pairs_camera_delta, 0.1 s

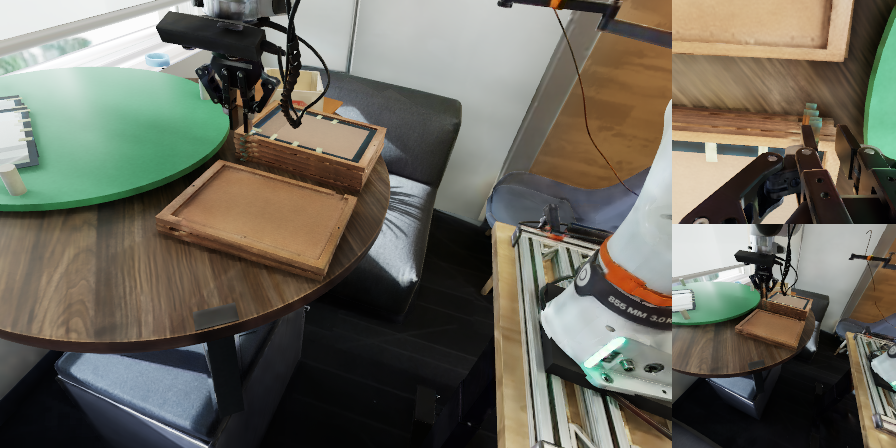R -163 -174 651, -10 75 66, -97 -23 12, 22. Camera 391, 12 -76 -65

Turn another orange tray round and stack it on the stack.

position x=+16 y=+33 z=-59 rotation rx=+6.0 ry=-15.2 rz=-15.7 grip=+1
